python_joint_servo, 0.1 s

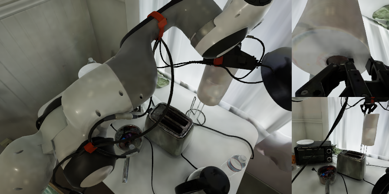R joints -26 39 0 -43 21 110 -44, 788 -290 502, 55 12 -82, -28 96 -4, 25. Camera 178 -328 913, 53 31 -79, 51 -86 0
arm.servo_j([-0.450, 0.673, 0.003, -0.753, 0.368, 1.923, -0.771])
arm.gripper.move(0.025)

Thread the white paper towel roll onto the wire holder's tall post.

arm.servo_j([-0.450, 0.669, 0.004, -0.779, 0.371, 1.942, -0.777])
arm.gripper.move(0.000)
